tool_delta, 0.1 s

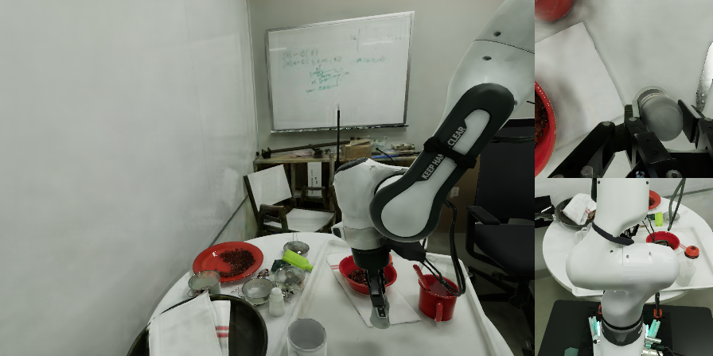R 233 458 493, 20 98 -8, -35 -1 -94, 37. Camera 563, -2 27 96, 100 6 0

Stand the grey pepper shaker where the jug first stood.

R578532514500497503463
